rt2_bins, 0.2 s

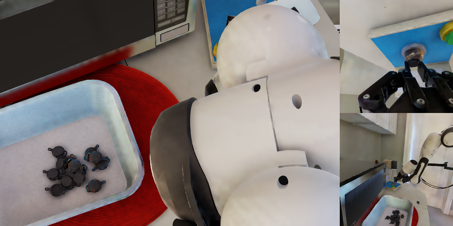R 733 -283 83, 58 -33 -75, 50 87 0, 22. Camera 162 90 954, 45 -14 -88, -31 -95 0

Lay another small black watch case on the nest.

0 132 126 125 127 129 128 220
